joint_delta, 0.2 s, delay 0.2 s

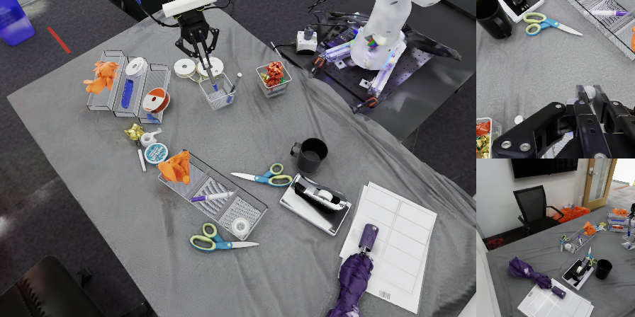R joints -18 29 -20 -95 47 99 62, 589 -220 256, 17 63 -76, 89 -42 -15, 14. Camera 955 340 950, -30 -34 -89, -75 66 0

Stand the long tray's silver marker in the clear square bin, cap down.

R503518505483514533474486
